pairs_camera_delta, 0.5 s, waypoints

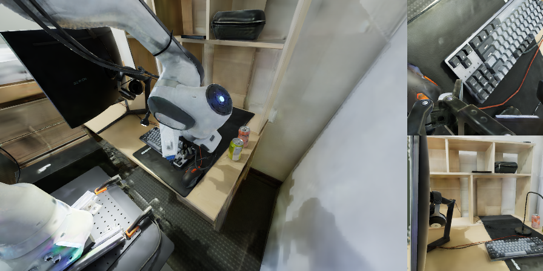R -93 35 565, -37 32 87, -16 -95 28, 88. Camera 554, 0 -76 -65

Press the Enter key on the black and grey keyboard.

position x=-13 y=-1 z=-11 rotation rx=-1.4 ry=-0.4 rz=+1.2
